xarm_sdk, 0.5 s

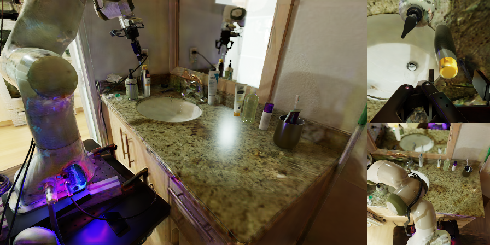R 570 387 234, 18 -16 -97, 67 74 0, 56. Camera -90 -573 384, 66 60 -45, 68 -73 2
arm.set_servo_cartesian([570.5, 387.5, 233.6, 180.0, 14.2, 138.0])
arm.set_gripper_position(538)

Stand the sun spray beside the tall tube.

arm.set_servo_cartesian([583.7, 375.0, 185.1, 179.7, 14.2, 138.0])
arm.set_gripper_position(498)
